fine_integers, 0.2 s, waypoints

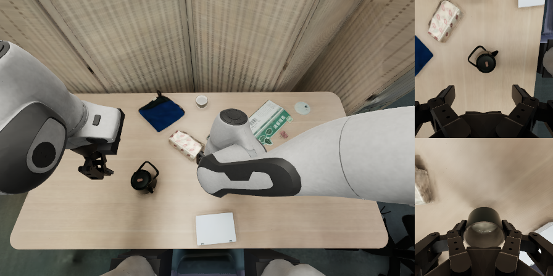R 344 1 73, -21 18 -96, -65 -76 0, 53. L 335 255 309, 1 0 -100, -100 -2 -1, 85. Camera 169 -3 781, 42 2 -91, 2 -100 -1
34364,72,7288,-28316,10463,4020,5299,33464,25521,30935,-22376,21975,-81,8493

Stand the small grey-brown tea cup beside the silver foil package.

36144,4068,6484,-28303,10555,3954,1313,33464,25521,30935,-22376,21975,-80,8493
